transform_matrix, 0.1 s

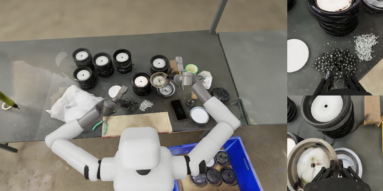R 618 -203 157, 59 28 -76, 12 -96 -26, 9. L 464 108 97, 54 -35 -77, -54 -84 0, 19. Camera -116 -9 1202, 49 -1 -87, -4 -100 -2
right matrix: 0.796 0.122 0.593 0.618 -0.061 -0.958 0.279 -0.203 0.602 -0.258 -0.756 0.157; gripper: 0.009
left matrix: 0.646 -0.540 0.539 0.464 -0.413 -0.841 -0.348 0.108 0.642 0.002 -0.767 0.097; gripper: 0.019

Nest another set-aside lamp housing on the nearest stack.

right matrix: 0.786 0.151 0.599 0.632 -0.051 -0.951 0.306 -0.138 0.616 -0.271 -0.740 0.188; gripper: 0.000
left gripper: 0.020
